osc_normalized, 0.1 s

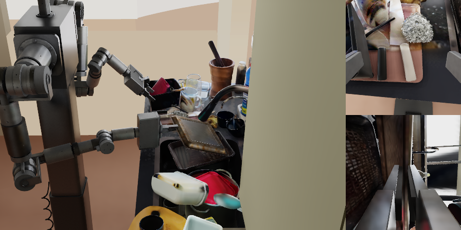R 507 -117 132, 96 28 -3, 5 -4 100, 4. L 403 150 151, 69 6 -72, 8 -100 0, 80. Camera 486 -1777 1131, 1 87 -49, 100 -1 0

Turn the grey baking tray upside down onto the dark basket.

[0.007, 0.007, -0.029, -0.008, -0.007, 0.007, 1.00, 0.000, 0.000, 0.000, 0.000, 0.000, 0.000, -1.00]
